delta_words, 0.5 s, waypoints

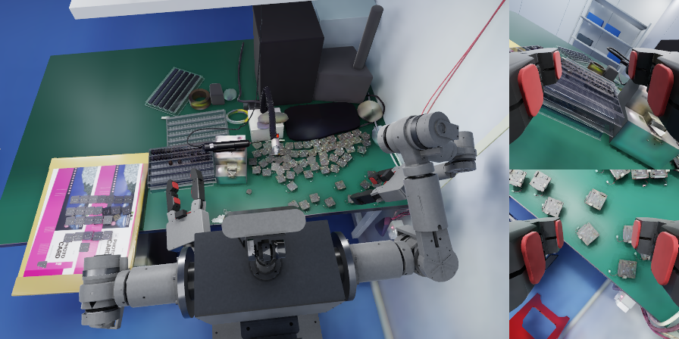R 431 1174 574, -30 90 30, 71 1 70, 106. L -321 1126 608, -17 -1 98, 88 -45 15, 106. Camera 1284, -2 87 50, 100 2 0

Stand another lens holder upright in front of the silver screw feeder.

R right 0 close 1 L left 57 down 28 away 80 tipnear 1 cw 12 tipleft 22
